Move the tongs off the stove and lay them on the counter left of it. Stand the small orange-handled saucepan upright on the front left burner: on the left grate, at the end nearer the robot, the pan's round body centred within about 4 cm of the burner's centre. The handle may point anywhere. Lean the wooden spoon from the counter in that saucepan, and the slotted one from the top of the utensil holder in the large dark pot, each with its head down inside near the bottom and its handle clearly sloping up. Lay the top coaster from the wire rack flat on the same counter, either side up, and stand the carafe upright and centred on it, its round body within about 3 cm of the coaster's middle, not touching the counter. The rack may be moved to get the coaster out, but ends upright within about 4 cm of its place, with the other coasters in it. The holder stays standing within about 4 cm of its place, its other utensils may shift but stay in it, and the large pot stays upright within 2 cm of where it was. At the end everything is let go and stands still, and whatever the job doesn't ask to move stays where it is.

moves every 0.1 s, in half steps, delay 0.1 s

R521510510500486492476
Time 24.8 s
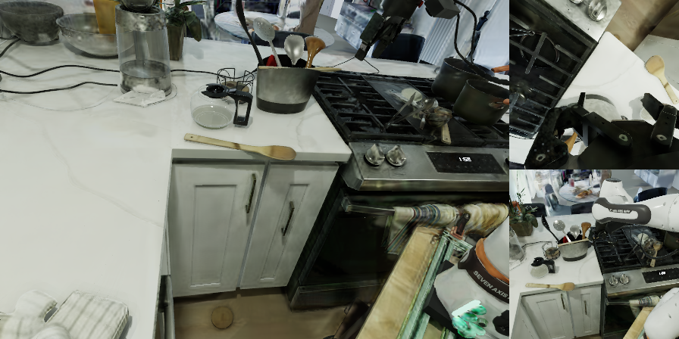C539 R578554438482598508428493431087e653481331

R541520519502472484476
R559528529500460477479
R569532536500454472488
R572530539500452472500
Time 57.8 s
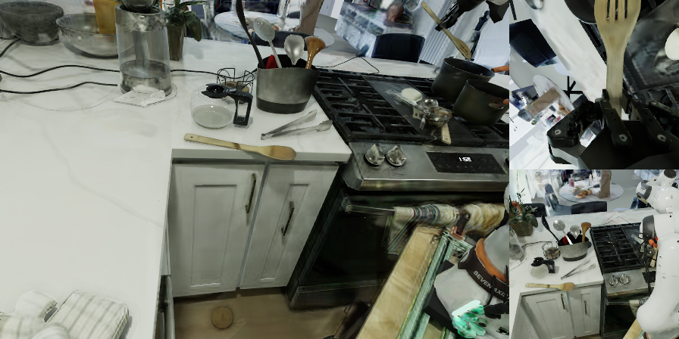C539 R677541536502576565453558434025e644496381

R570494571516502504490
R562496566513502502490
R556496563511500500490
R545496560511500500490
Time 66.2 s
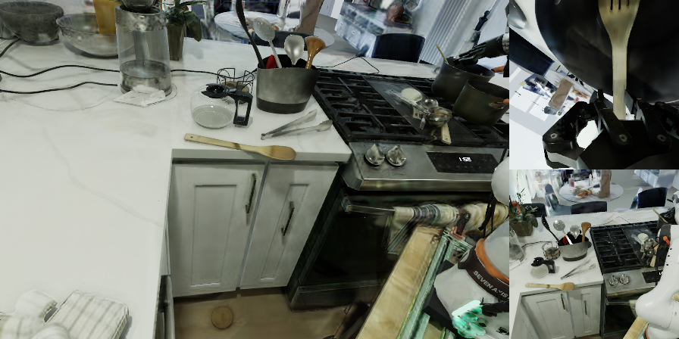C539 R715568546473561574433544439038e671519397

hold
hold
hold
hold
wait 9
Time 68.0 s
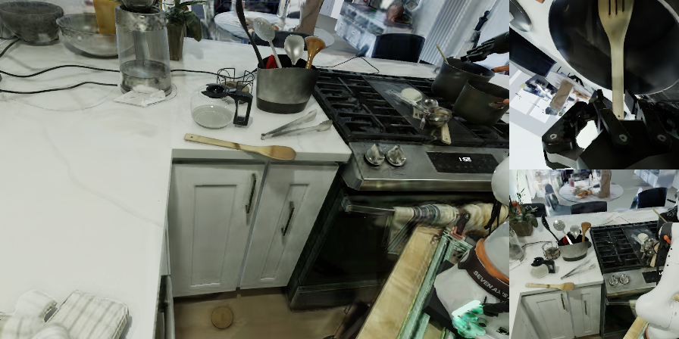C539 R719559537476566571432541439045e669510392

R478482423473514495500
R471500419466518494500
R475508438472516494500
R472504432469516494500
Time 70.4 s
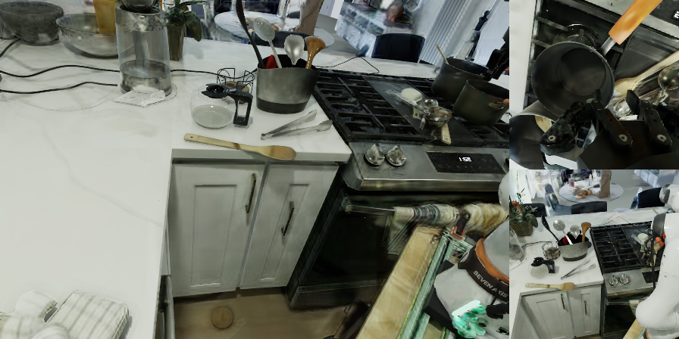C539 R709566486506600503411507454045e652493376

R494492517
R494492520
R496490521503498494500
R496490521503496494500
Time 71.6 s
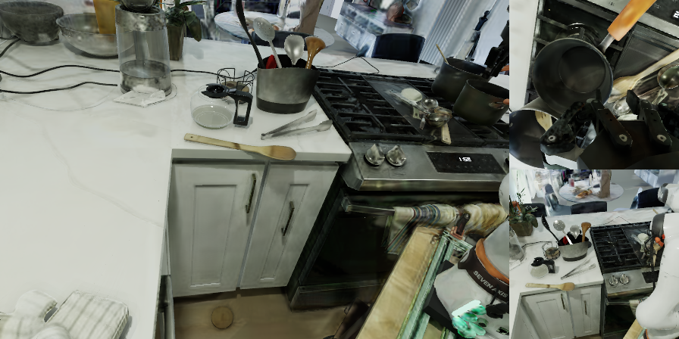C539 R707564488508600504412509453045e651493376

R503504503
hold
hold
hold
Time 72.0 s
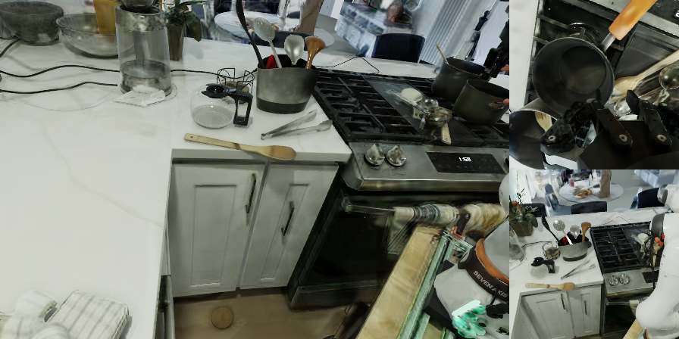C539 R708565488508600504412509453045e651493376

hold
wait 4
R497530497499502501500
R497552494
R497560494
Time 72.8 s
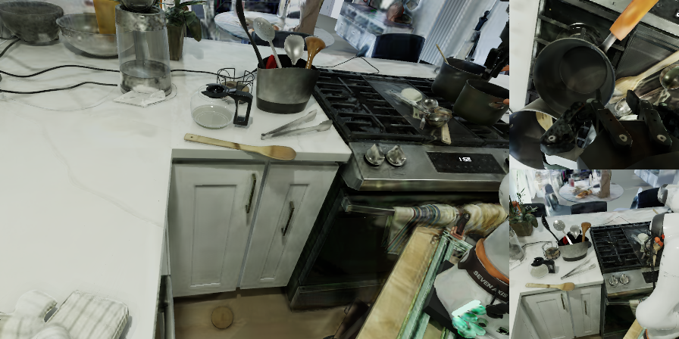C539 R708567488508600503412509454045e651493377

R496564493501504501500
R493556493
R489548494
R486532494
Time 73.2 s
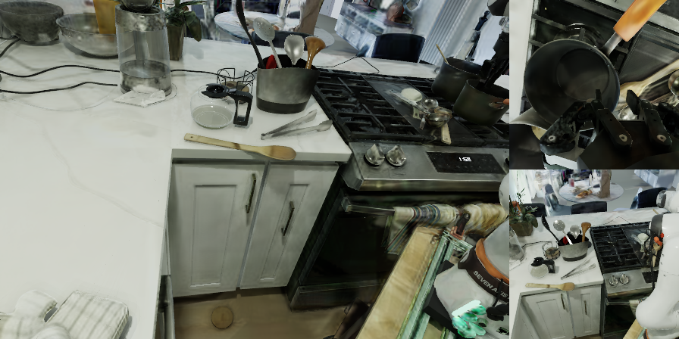C539 R710575488509600502411509454045e651494378

R484526496
R484524496
R484524496
R484526496
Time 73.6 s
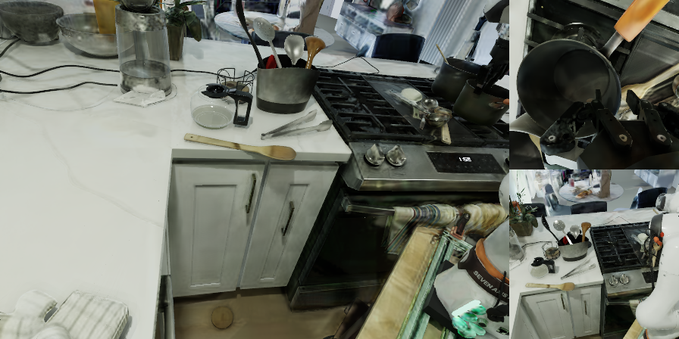C539 R710579488509600503411509454045e651495379

R486526497
R486526497
R484520498
R484514498
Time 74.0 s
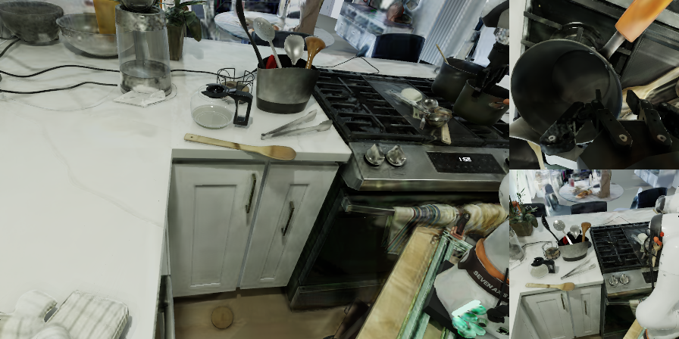C539 R710582487510600502412510454045e651495379

R484508498
R484506498
R484504498
R487500496501500504460
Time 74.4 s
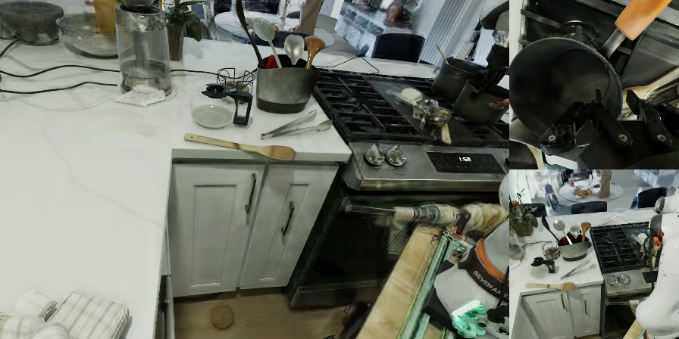C539 R709583488509600503411509455045e651495379

R490496496501500501460
R493494496501500501460
R494494494501500501469
R497496494501500501479
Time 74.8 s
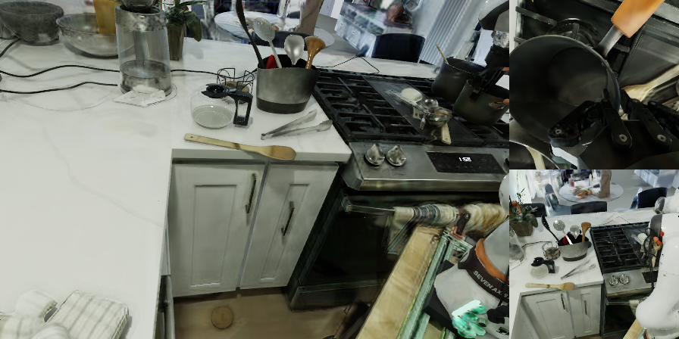C539 R708583488508600504411509455013e651495379

R500498497500500500488
hold
hold
hold
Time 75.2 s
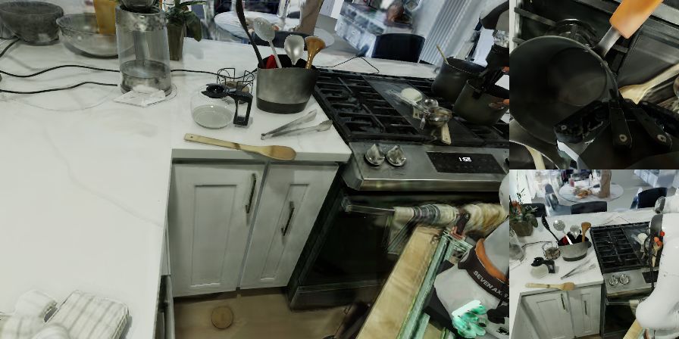C539 R707583487507600504411508455004e651494377

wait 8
R501458496
R502414490
R500372486
R503338480
R507366482
R510410485
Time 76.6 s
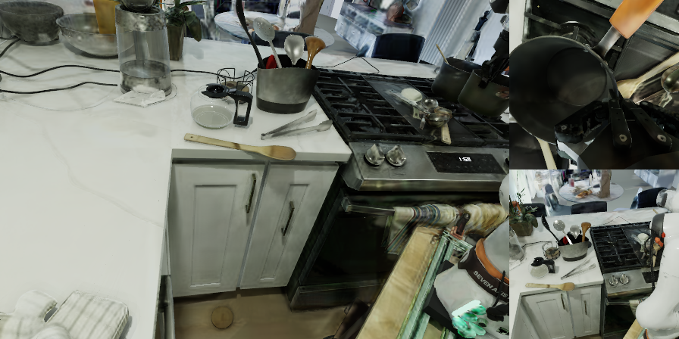C539 R706565486506600505411508455004e651492375

R510454487
R510482493496500496497
R510488496496500496497
R510486499
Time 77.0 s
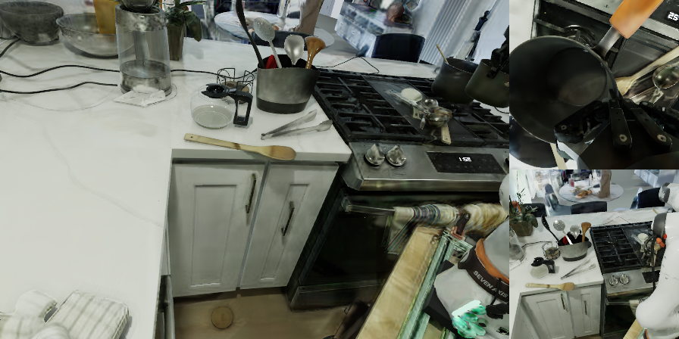C539 R707563484507600504411508455004e651491373

R507486501
R506490503
R504494504
R503500503
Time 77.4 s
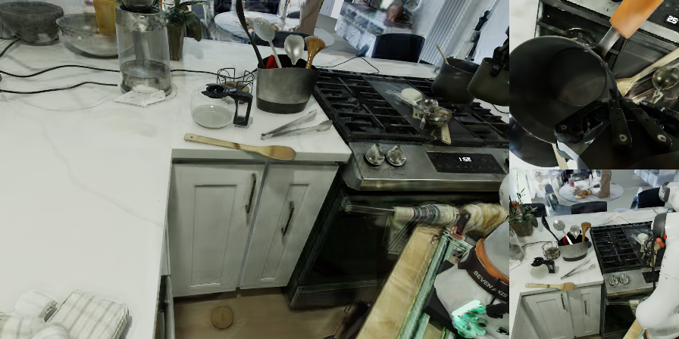C539 R707561485508600504411509455004e651491373

R503502503
R501504501
hold
hold
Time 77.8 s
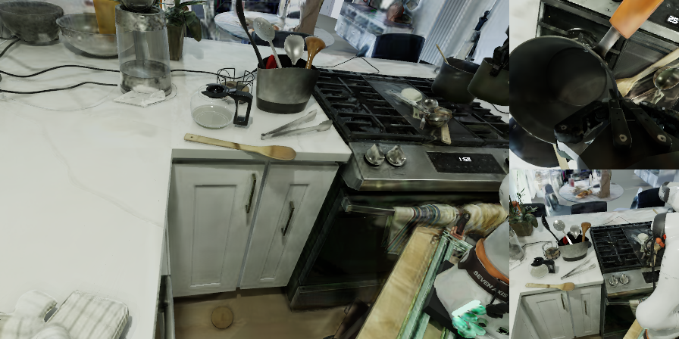C539 R708561485508600504411509455004e651491373

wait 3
R470498493
R441498485
R413498479
R417498475
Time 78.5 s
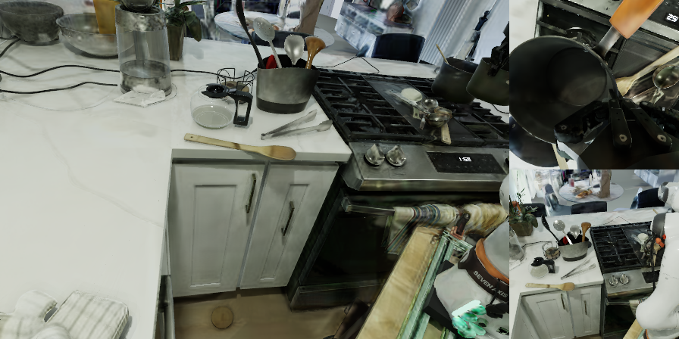C539 R704561485509600503411509455004e650491372

R410498468
R408498461
R401500459
R417502464
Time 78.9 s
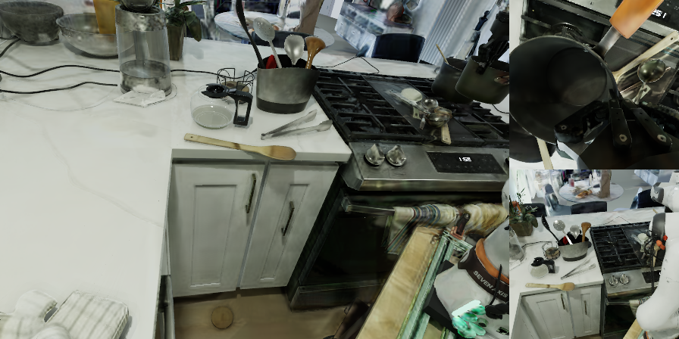C539 R691561483508600502411508456004e648488368

R416502465
R413502465
R404504465
R420504469
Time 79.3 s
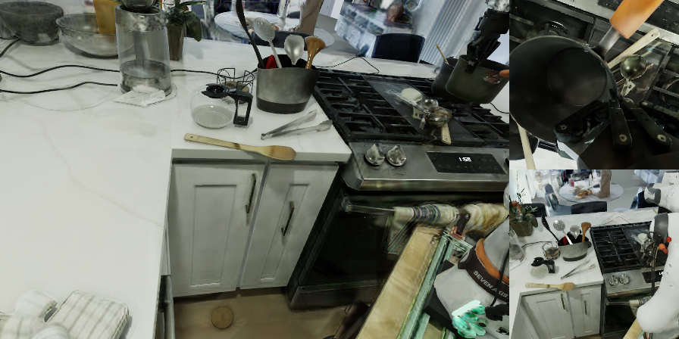C539 R680561480508600501411508456004e646486363

R417502469506498500497
R414502469506498500497
R406502466506498500497
R421504471506498500497
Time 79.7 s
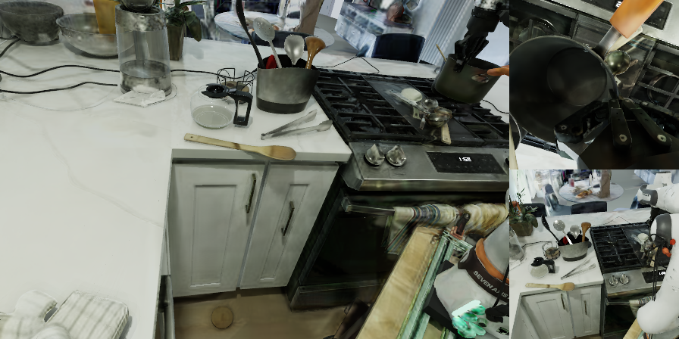C539 R668560478508600501411508456004e645484358

R420504469506498500497
R415504468506498500497
R408504467506498500497
R424504471506498500497
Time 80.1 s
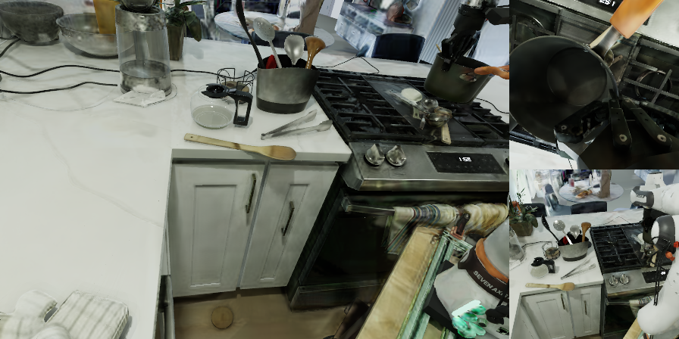C539 R654560475508600501411508456004e644483354

R420502469506498500497
R418502468506498500497
R410504465506498500497
R425504470506498500497
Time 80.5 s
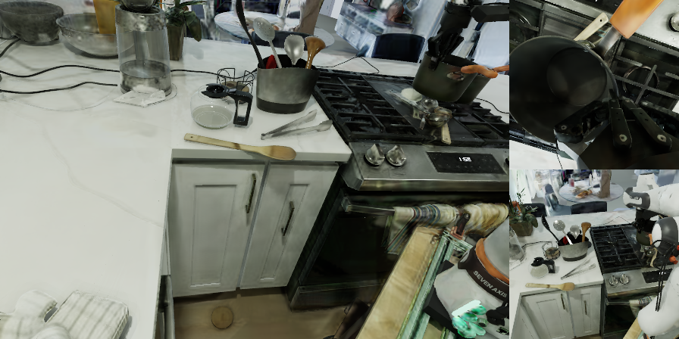C539 R644560473508600501410508456004e643483352

R424504468506496500497
R421504468
R413504465
R428504470
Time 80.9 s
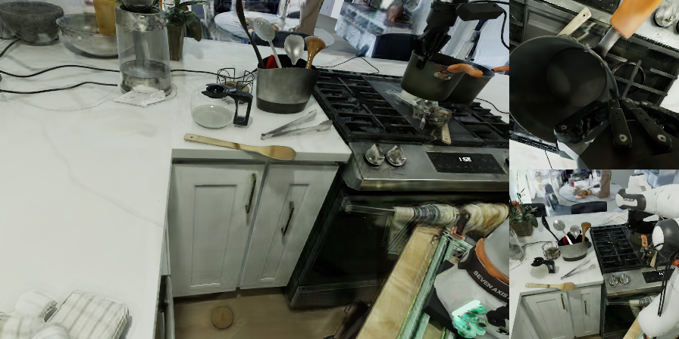C539 R632560470508600502411508456004e642482350

R424504468
R423502467
R413502465
R430502468
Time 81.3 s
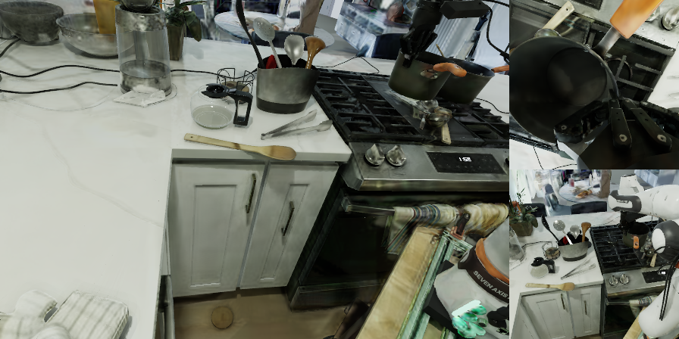C539 R620560468508600503411508456004e641482349

R428506467
R427508465
R417510464
R434510467
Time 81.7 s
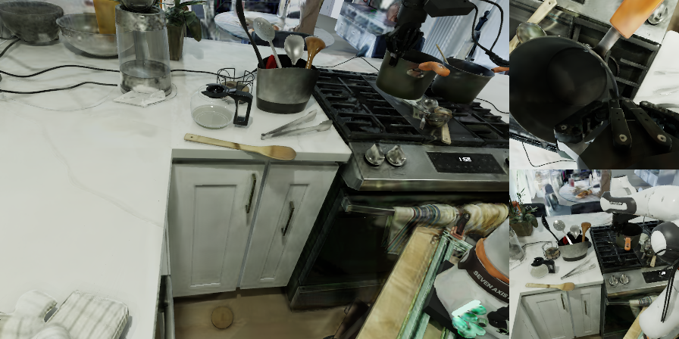C539 R609560465508600503411508456004e640482348

R440532470
R448556473
R456566478
R469578486
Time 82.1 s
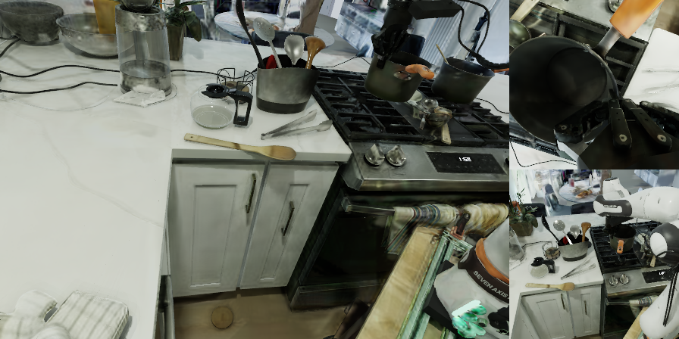C539 R600564462508600503411508455004e638482348

R482576490
R492570491
R496560493
R497550491
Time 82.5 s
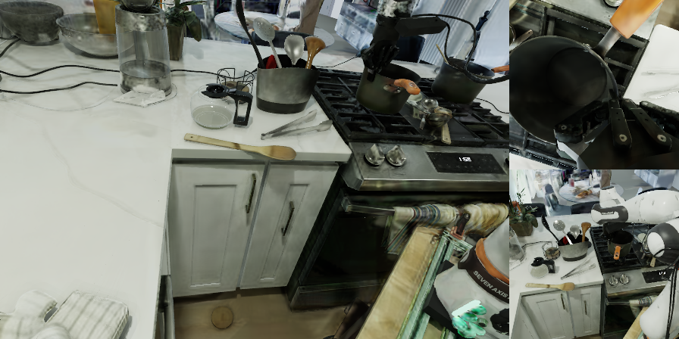C539 R598575462508600503411508455004e637483350

R497536491
R497530491
R497526491
R497528491
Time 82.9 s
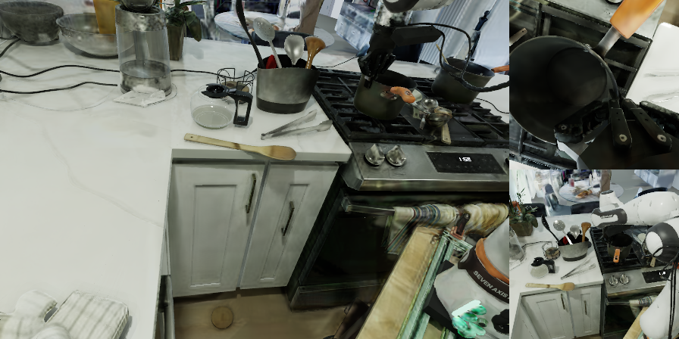C539 R598578462508600503411508455004e636483351

R497530491
R497530491
R499528490
R500522492
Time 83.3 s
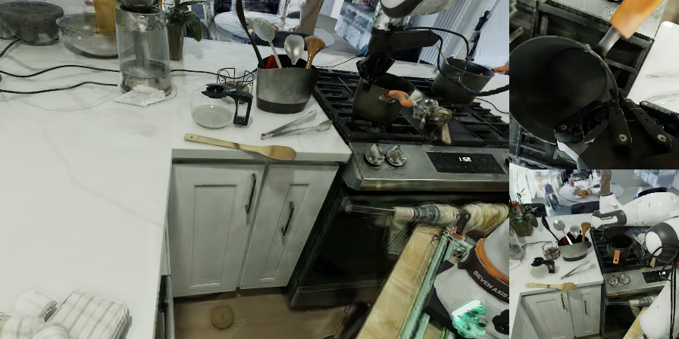C539 R598581462508600503411508455004e636483352

R500516492
R499512493
R499510493
R499510493
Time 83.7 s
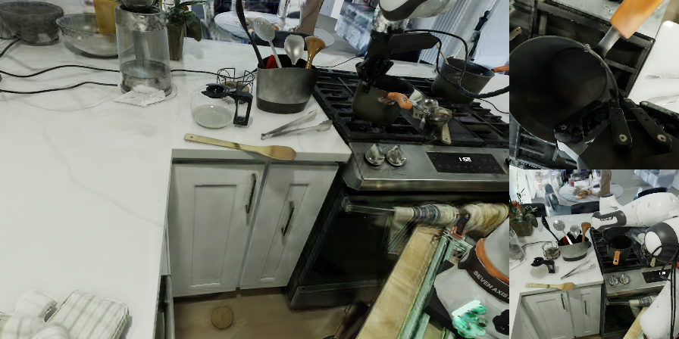C539 R598582462508600503411508455004e636483352

R500510492
R499506490
R499504490
R499504490
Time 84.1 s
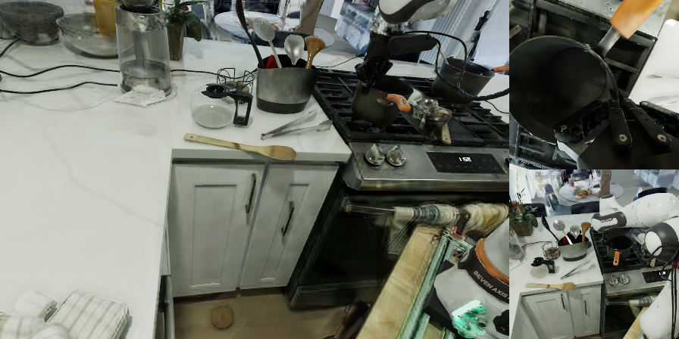C539 R598583462508600504411509455004e636483351

R500504492
R500504492
R500504494
R501504496
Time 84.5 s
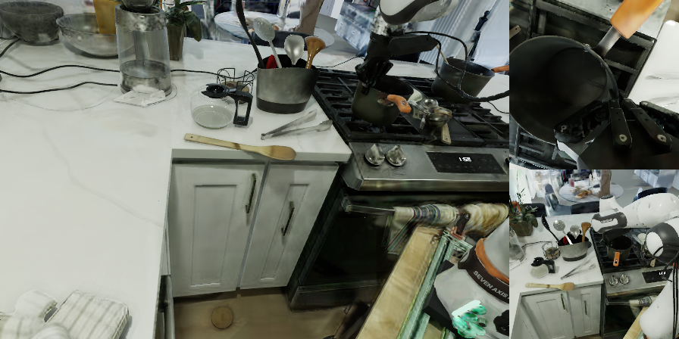C539 R598583461508600505411509455004e636483351

hold
hold
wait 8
R500502500499502501533
R500502500499502501533
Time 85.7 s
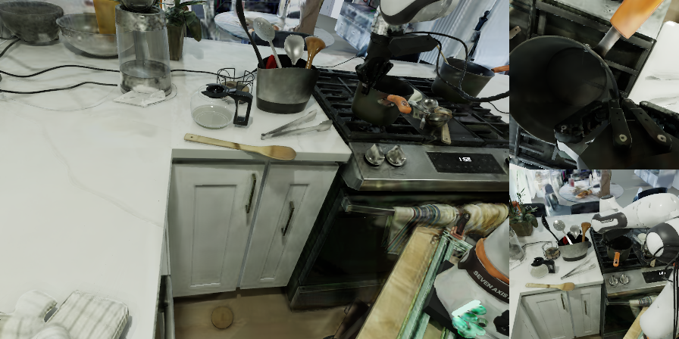C539 R598583461508600505411509455006e637483350

R500502500499502501530
R499496504499500501521
R496492507501500501512
R496492507
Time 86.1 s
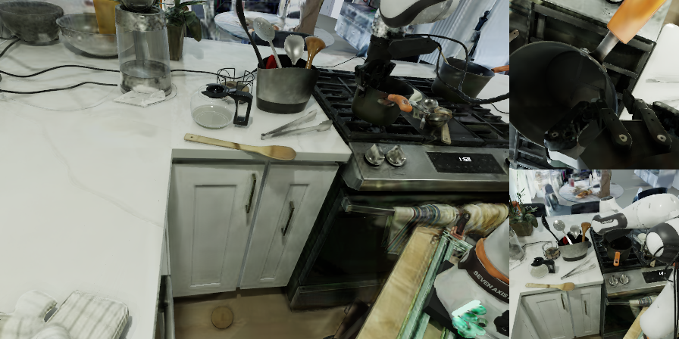C539 R598584460508600504411509455037e637483351

R496492507
R496492507
R497494506
R499496504
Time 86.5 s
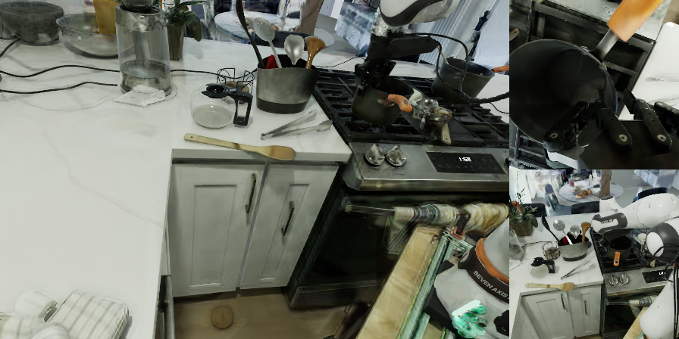C539 R598583460508600504411509455037e637483351

hold
hold
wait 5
R500454500
R500404500
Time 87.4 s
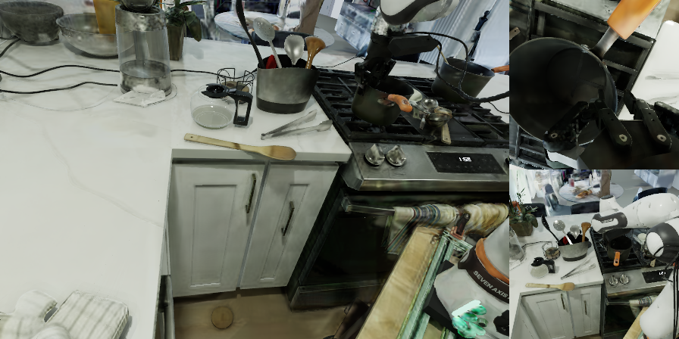C539 R598582461508600505411509456037e637483350

R482368484497494500510
R464350469497490500510
R441388448496482499507
R426432438494476497500
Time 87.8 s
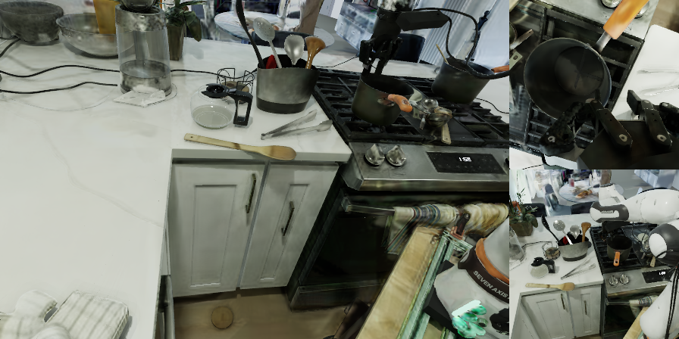C539 R592562458507600504413508452047e637482347

R420472433493472496500
R438494448494478494500
R441500448494478494500
R441498448496478496500
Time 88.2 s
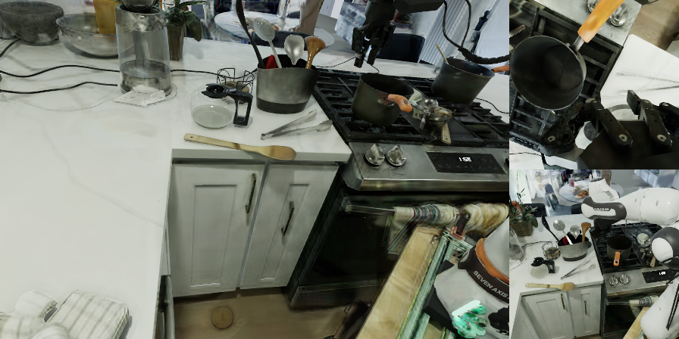C539 R581560450508600502419508443047e637482345

R433498443494474494500
R444496451496478496500
R441496448496478496500
R438496448494478497500
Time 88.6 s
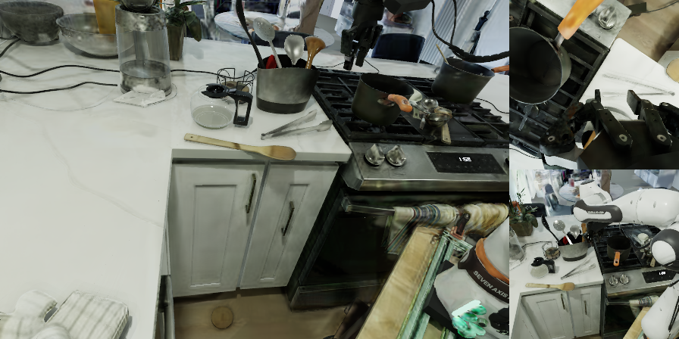C539 R572560443510600502425508434047e636482344

R431496444493476496500
R441496454493480496500
R438496454494478494500
R434498453494476494500
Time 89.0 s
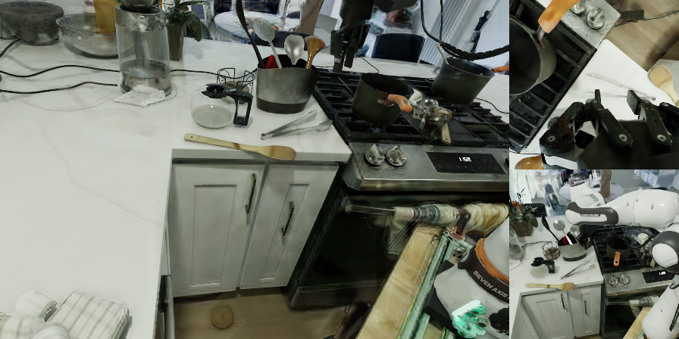C539 R563560436510599501431508428047e634482344

R426500450494474494500
R438500457496480496500
R435500457496480496500
R434500455493478496500
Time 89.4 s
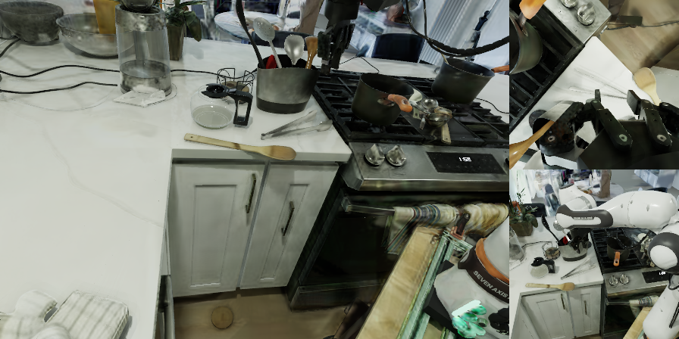C539 R553560429512599500440507421047e631483345

R426500450493476496500
R437500458494478494500
R435508460494478494500
R433516460494476494500
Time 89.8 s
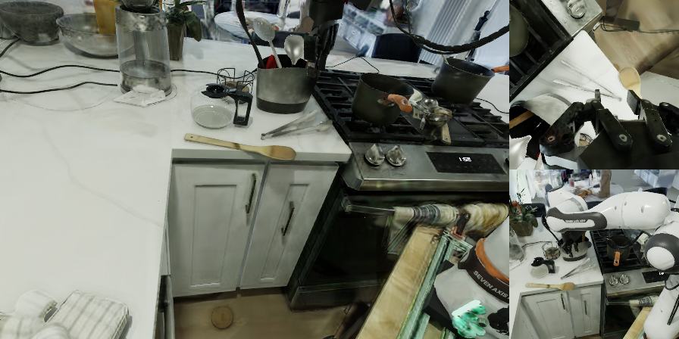C539 R543560421513599499448506415047e628484346

R425522458494472494500
R438520465494476494500
R438530468494476494500
R438538474496474493500
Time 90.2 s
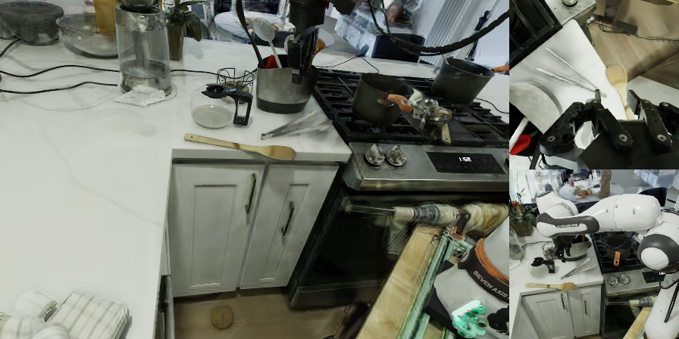C539 R533564415514599498459504409047e623485349

R432546474496472493500
R442540481496476493500
R444550488497476494500
R446558494500474494500
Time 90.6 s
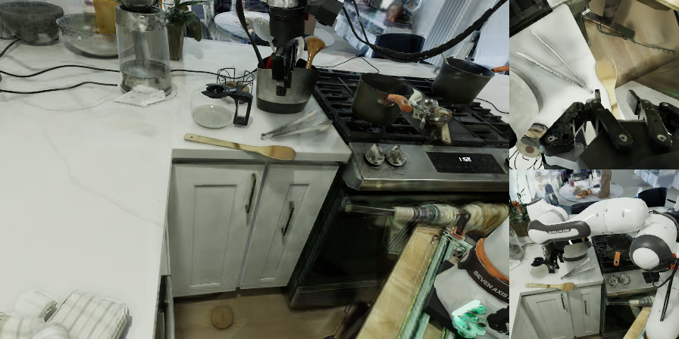C539 R525571410516599495469500405047e617488353

R443566497500472494500
R449558499501476496500
R453554504504478496500
R459548509506480497500
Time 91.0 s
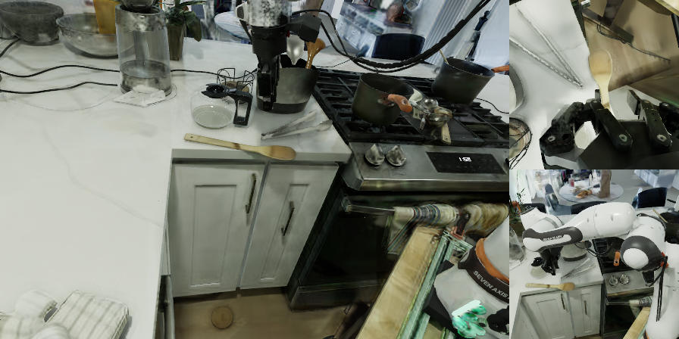C539 R518581407519598494480497402047e610492356

R465542512506482497500
R469536511504482499500
R474530511504484499500
R477524511507486499500
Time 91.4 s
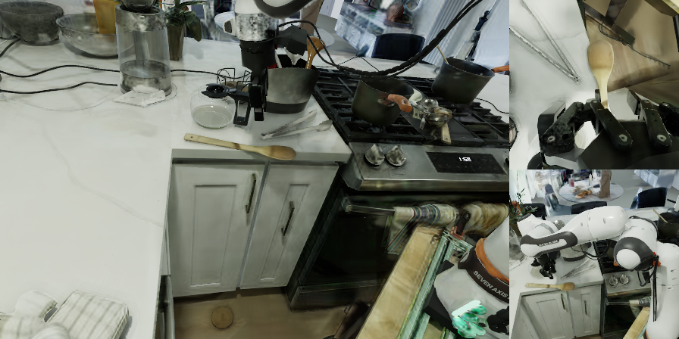C539 R515586407520598493485496401047e607494359

R479520510507488499500
R479518510507490499500
R480518508507490499500
R480518511507490499500
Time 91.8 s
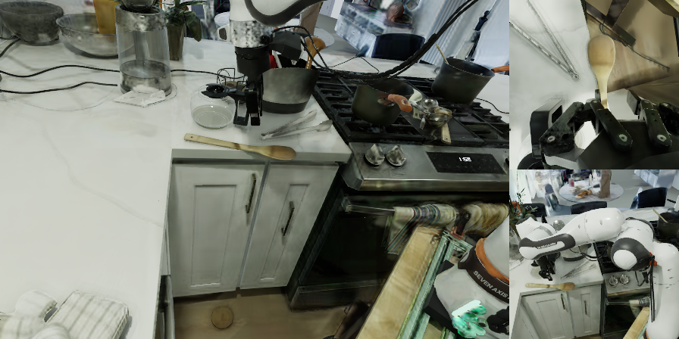C539 R513589407521598493488496401047e605496360

R483516511508490500500
R486510511507492501500
R489506511507492501500
R490502510508492500500
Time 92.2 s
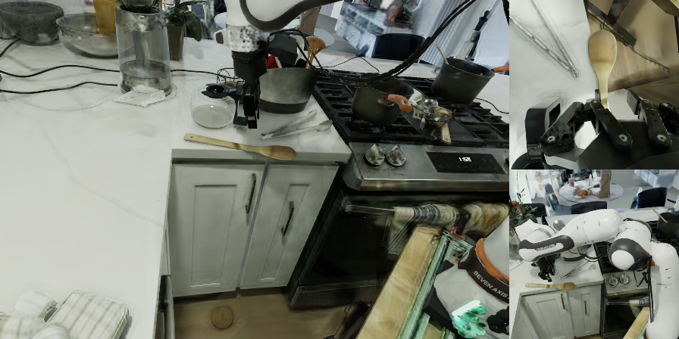C539 R512591407520598494490496401047e604497360

R493502510507494499500
R493502510507494499500
R493502507506496500500
R493502504
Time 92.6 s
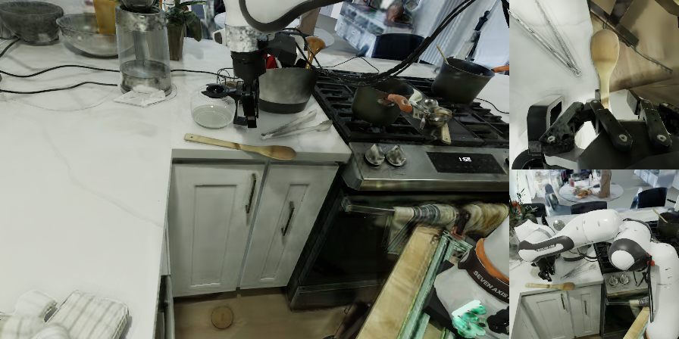C539 R511591408521598496492498400047e604497360

hold
hold
hold
hold
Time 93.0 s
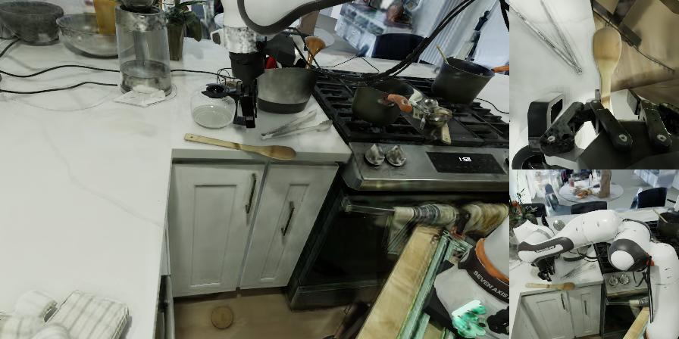C539 R511591408521598497493499400047e603497361

hold
R499530501
R497556503
R497564503
R501570501
R504564501
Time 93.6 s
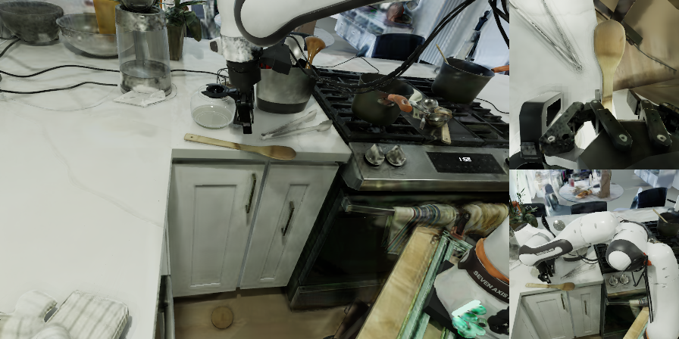C539 R509600409520598497493498400047e601499362

R506552500
R508540500
R508532500
R511526500
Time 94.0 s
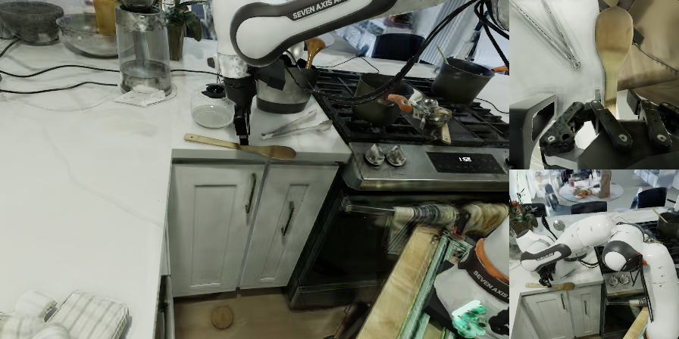C539 R509606409520598497494498400047e599501364

R511524500
R511522500503506500500
R511522500503506500500
R511522500501506499500
